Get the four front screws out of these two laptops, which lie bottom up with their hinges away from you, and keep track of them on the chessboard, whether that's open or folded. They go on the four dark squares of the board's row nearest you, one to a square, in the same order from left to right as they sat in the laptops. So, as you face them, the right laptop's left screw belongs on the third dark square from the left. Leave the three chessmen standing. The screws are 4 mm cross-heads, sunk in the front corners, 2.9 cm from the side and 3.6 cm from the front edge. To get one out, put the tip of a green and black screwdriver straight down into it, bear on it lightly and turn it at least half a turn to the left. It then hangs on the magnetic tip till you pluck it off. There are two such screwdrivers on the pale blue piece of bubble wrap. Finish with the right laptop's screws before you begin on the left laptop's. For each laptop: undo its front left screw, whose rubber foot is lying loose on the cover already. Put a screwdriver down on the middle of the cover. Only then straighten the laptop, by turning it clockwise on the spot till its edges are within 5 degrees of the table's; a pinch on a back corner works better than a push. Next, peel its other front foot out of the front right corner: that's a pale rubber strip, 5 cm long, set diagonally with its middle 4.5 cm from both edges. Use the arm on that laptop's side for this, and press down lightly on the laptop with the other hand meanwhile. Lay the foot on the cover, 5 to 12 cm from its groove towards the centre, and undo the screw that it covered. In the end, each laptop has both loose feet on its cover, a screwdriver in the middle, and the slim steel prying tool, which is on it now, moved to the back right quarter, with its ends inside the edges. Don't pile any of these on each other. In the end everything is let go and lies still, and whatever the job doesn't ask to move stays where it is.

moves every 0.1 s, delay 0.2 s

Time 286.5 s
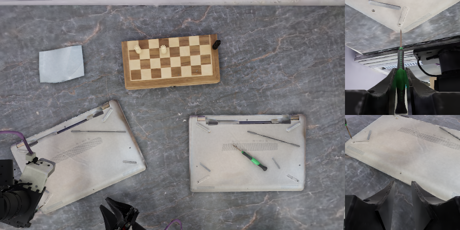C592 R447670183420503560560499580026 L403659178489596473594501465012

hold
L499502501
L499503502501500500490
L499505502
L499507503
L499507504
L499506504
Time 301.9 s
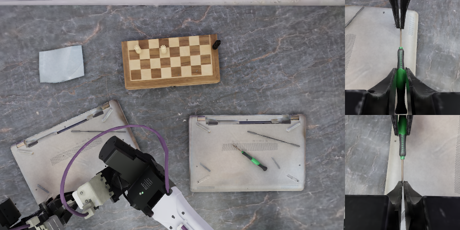C592 R452669198428556460450498587003 L439667191582531548550500414012

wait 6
R503501501
R506501502500499500500
R512500506500500500500
R517499508500500499500
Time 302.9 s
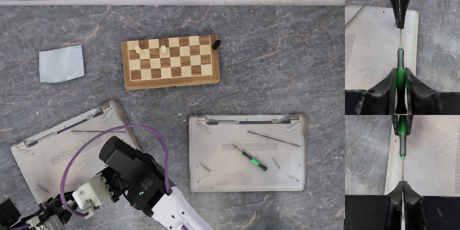C592 R452669198428556460450498587002 L439668191582532548550500414012

R521498524499509497500
R523494538499517495500 L501498501
R521489560499531493500 L498499506501498499490
R518483577500542492500 L495499510501496500490
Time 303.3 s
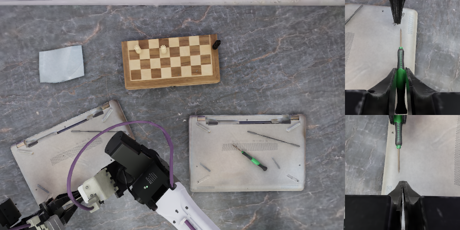C592 R455671202427557462453499588002 L440668191582532548550499414012

R516478590501551494500 L486499524501489501490
R514472598504555497500 L478499536502482502490
R515473601504558500500 L470500547502472503490
R518478601504560503500 L463500555503465504490
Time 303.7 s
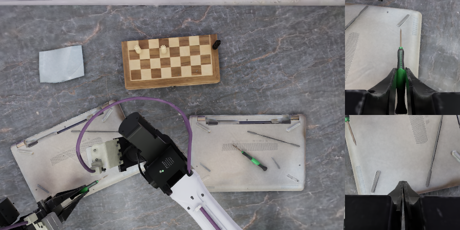C592 R462670223424564489487501599002 L438667193581531551554498416012

R522486600503561506500 L464504554502465505490
R526490598504561508500 L467506550502468506490
R524494587505554509500 L476510537502477505490
R520496576506546510500 L482513524501484504490
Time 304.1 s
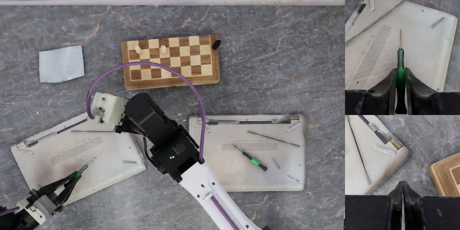C592 R466665252429563532539497592002 L432670204566532568572498431012

R513499552505531508500 L487511515502489504490
R506502534505519506500 L491510510502493504490
R502502519504511504500 L493509506502494504490
R500499513505506503500 L494508505501495504490
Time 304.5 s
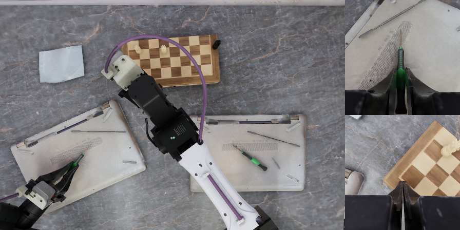C592 R471668271444559558571499570002 L428674209558534574580496440012

R499499511504504503500 L494506504501495504490
R501504508503503502500 L494503505501495504490
R501503506502503501500 L493502505502495504490
R502504506501503501500 L494502505502495503490
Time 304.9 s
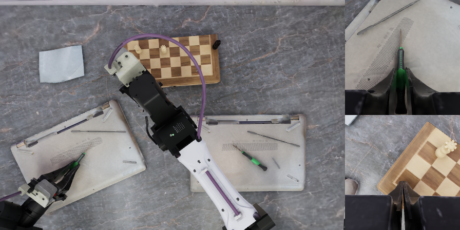C592 R471669274445557562574499567002 L428676209557535574580496440012

R501499506502503501500 L494502505502495503490
R501498506502503501500 L494502505501495503490
R501498506502503501500 L494501504501496503490
R501498506502503501500 L495500504501497503490
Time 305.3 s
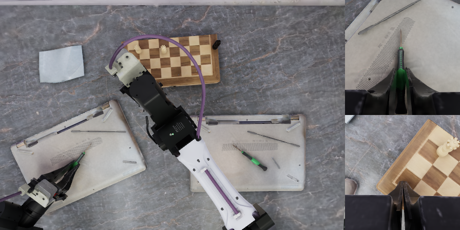C592 R472671273446557561574499567002 L428676209556535575581497441012

R501498506502503501500 L497500503
R501499506502503501500
R501499504
R501501503
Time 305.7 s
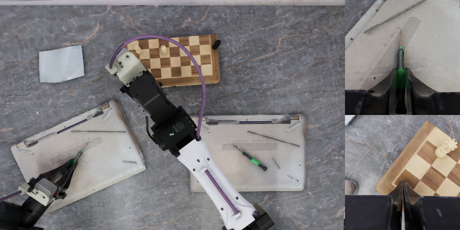C592 R472670274446556563575498566002 L427676210553535577583499444012

R501502501
R501503500
R501504499
R501504499
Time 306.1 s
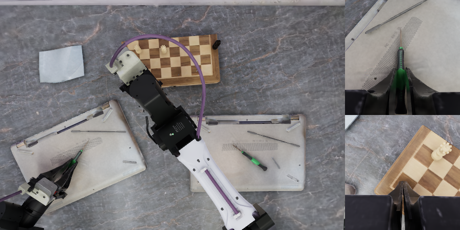C592 R472669275447555564576498565002 L427676210552535577583500444012

R500504499
R500502499
hold
hold
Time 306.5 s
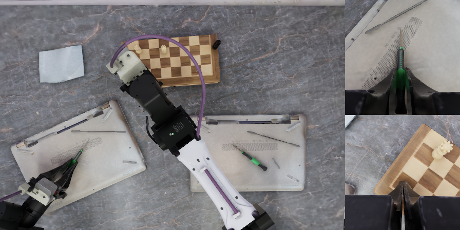C592 R472670275447555564576498565002 L427676210552535577583500444012

hold
R500499500499500500508 L500500499500500500515
R500499500499500500508 L500500499500500500515
R500499500500500500507 L500500499500500500514
R500497500
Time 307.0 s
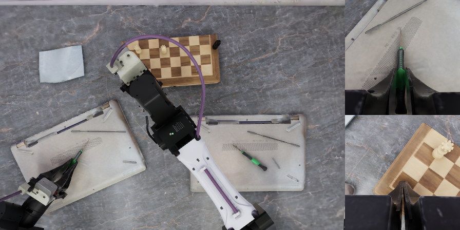C592 R472671275447556564576498565007 L427677210553536577583499444024

R500496500
R500496500
R500497500
R500497500
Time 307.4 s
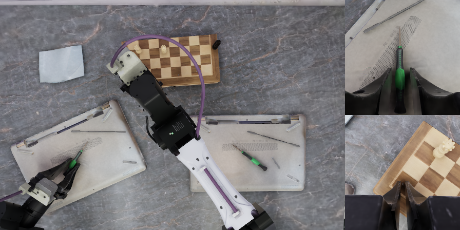C592 R472671275447556564576498565008 L427677210553536577583499444026

R500497500
R500497500
R500497500
R500497500
R500497500
R500497500
R500497500
R500497500
R500497500
R500497500
R500497500
R500497500
R500496499499499500500 L501499497498500499500
R501496497498499499500 L502499495496500498500
R500489495497499500500 L501493495494499498500
R499483494496498502500 L499488495492497498500
R500477486490494508500 L496486506488490500500
R502475477485491513500 L492484518483483502500
R514479459474487519500 L499492534474472504500
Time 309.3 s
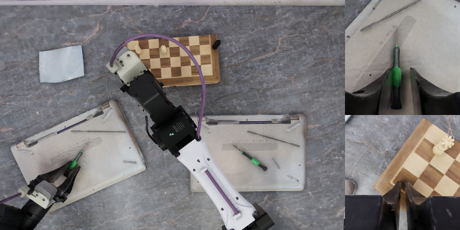C592 R472670274447558562576500565008 L427674208552538577583497445026

R523477444466485523500 L505501543466464505500
R529482429461483524500 L513506550463456507500
R530488423459482524500 L512511551462450510500
R526500422461483521500 L512511549466446513500
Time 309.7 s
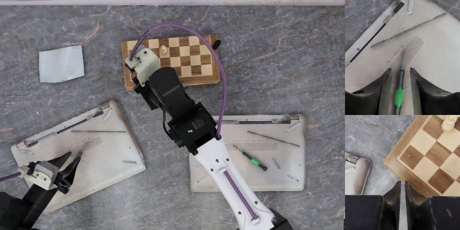C592 R481666263434563540568530567008 L433668221536557574592491462026

R523506423463485519500 L512507547471444516500
R517507440471489514500 L514506546478446517500
R512502456480492510500 L516505544483449518500
R503493474489494508500 L514510536489459515500
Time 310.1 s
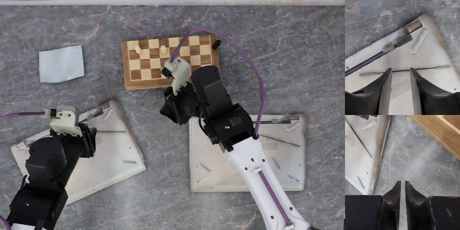C592 R491669246423563514558558558008 L443668237506577564600493498026

R499490482494495506500 L512513530494468512500
R497489486496496505500 L503513514496480509500
R497490487497496504500 L499510508499488506500
R497490488497497504500 L495505503500493505500
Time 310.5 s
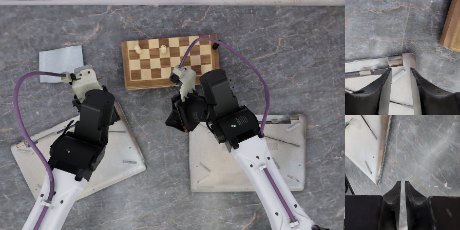C592 R494671240421561504554567552008 L453671253478583552594505533026

R497491488498497504500 L496501503501495504500
R498492490498497503500 L496501503501496504500
R498495493499498502500 L497501503501497504500
R499499497 L497501503501497504500
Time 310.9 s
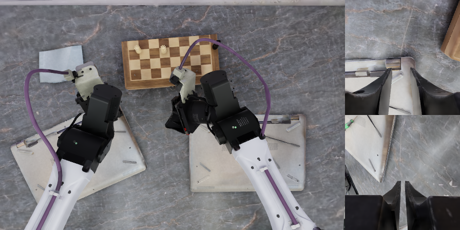C592 R493669238419559503552568552008 L452672253476583550593506536026

L497501503501497504500
L498501503500498504500
L499501502500498503500
hold
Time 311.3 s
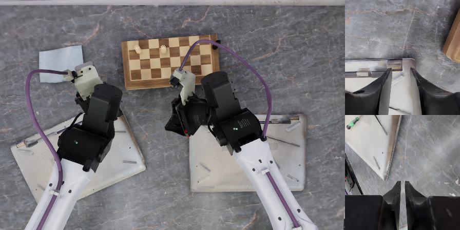C592 R493668237418558501550570551008 L452672253473582550593507537026

hold
hold
hold
hold
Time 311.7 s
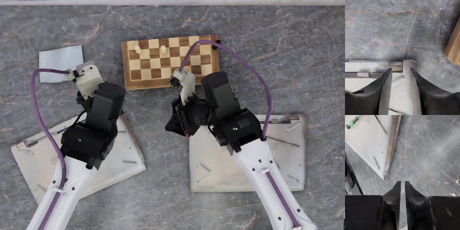C592 R493668236418558501550570551008 L451673253471582550592509539026

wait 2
L501499501500501499537
L501499501501501499537
L501501502501501499527
L502502502
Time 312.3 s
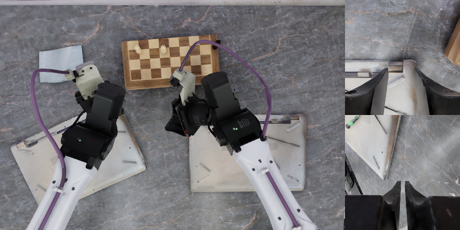C592 R493668236418558501550570552008 L451672253470582550592510539061

L502507503
L502512503
L501517502
L501522500
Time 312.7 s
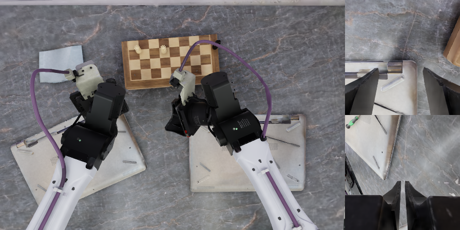C592 R493668236418558501550570552008 L452672254471581551592509539063

L499524497
L498526494
L498523493
L498520493
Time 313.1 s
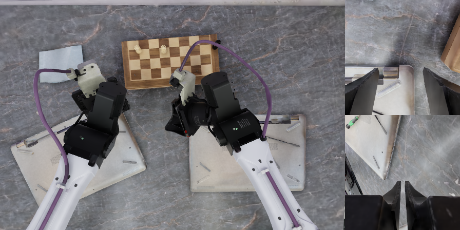C592 R493668237418558501550570552008 L452675255471581552592508539063

L498516495
L499513495
L499512495
L498512494497501501500
